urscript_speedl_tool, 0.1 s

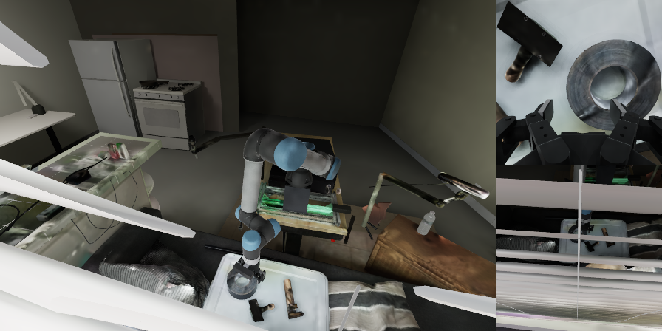R 17 1056 678, 1 100 6, -84 -2 55, 68. Camera 990, 0 53 85, 100 0 0

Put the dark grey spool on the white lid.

speedl(in_tool([-0.028, 0.010, -0.106, 0.00, 0.00, 0.00]), a=5)
rq_move(50)
